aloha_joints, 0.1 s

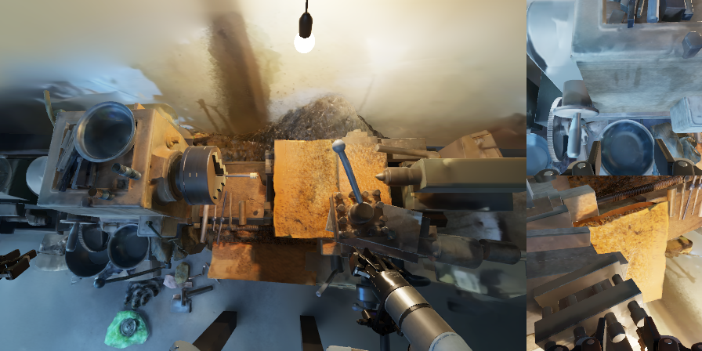R joints -95 -77 -122 -38 108 -167, 491 -344 289, 54 26 -80, 11 92 37, 37. L joints -28 -86 -96 -74 65 58, 461 591 368, 48 0 -88, 0 -100 0, 50. Camera 521 -160 1051, 24 11 -97, 3 -99 -11
[-0.491, -1.499, -1.679, -1.288, 1.137, 1.019, 0.57, -1.650, -1.351, -2.138, -0.655, 1.880, -2.920, 0.42]

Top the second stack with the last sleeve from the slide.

[-0.491, -1.499, -1.679, -1.288, 1.137, 1.019, 0.57, -1.901, -1.541, -2.088, -0.569, 1.990, -3.482, 0.43]
